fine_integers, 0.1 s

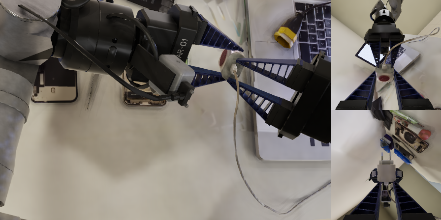R 311 -50 171, 51 82 -25, -66 18 -73, 29. L 329 -46 157, -13 -98 -13, -68 18 -71, 42. Camera 129 213 708, 23 -27 -94, -7 -96 26
31134,-5012,17096,-14715,10829,1190,2922,32894,-4649,15689,6299,-19031,15918,4185

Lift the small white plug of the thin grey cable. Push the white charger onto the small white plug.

30751,-6272,17258,-14925,10888,1099,3650,32891,-4649,15690,6302,-19049,15912,0
